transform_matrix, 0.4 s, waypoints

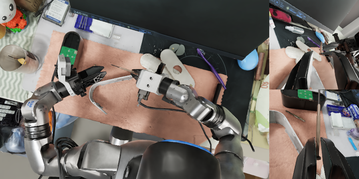R 227 111 150, 21 85 -48, 97 -12 22, 8. L 204 204 185, 63 -77 -9, -50 -49 72, 27. Camera 142 92 765, 6 1 -100, 23 -97 0
right matrix: -0.125 0.969 0.213 0.227 0.509 -0.121 0.852 0.111 0.852 0.215 -0.478 0.150; gripper: 0.008
left matrix: 0.596 -0.496 0.631 0.204 0.409 -0.489 -0.770 0.204 0.691 0.718 -0.089 0.185; gripper: 0.027

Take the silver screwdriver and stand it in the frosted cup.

right matrix: -0.127 0.969 0.213 0.227 0.507 -0.121 0.854 0.112 0.853 0.217 -0.476 0.150; gripper: 0.000
left matrix: 0.599 -0.496 0.629 0.204 0.415 -0.480 -0.773 0.199 0.685 0.724 -0.082 0.185
